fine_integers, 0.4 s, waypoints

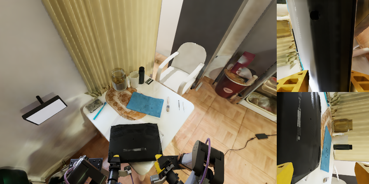R -5 -133 128, 77 58 -26, 31 1 95, 70. L 29 106 17, 90 -7 -43, -43 3 -90, 37. Camera -114 -24 888, 63 -2 -78, -3 -100 0
-536,-13305,12761,11549,18637,15593,7046,2939,10630,1703,-14811,15955,-10106,3715

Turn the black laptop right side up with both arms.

-533,-13312,12747,11562,18635,15583,7184,3347,10208,3204,-14958,15648,-10664,724
